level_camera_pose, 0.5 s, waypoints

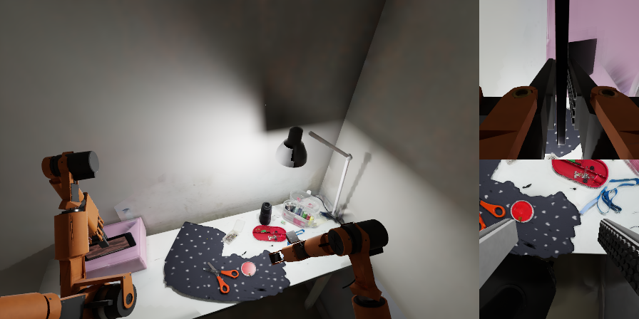R 150 692 362, -14 91 40, 94 0 33, 72. L -428 682 393, 0 100 0, -38 0 93, 9. Base. Camera 880, 1 64 77, 100 -1 0
R538673341486591540594500533072 L393671348500600500462500593009 B500500500

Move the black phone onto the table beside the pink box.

L393676318499600499470500595000 B500500501
